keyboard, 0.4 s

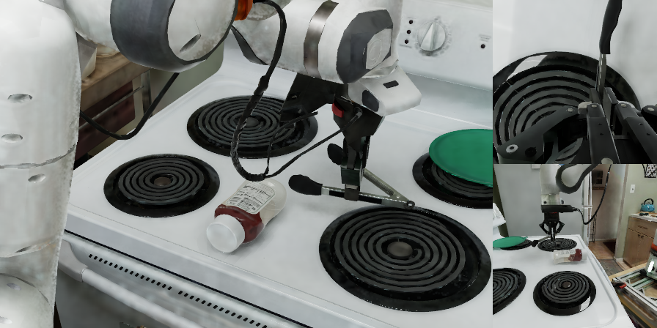R 158 620 916, 0 100 1, 27 -1 96, 10. Camera 687, 0 53 85, 100 0 0

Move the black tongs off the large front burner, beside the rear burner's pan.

> d3 f6 w58 q3 x10
